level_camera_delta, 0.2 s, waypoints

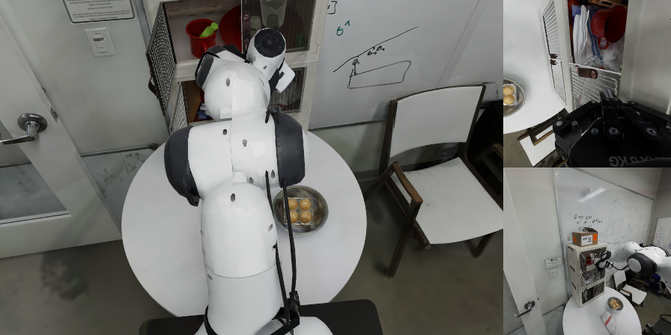R 14 884 925, -7 85 52, -10 -53 84, 0. Camera 1389, 0 83 56, 100 0 0

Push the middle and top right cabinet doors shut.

R500500500500500500499
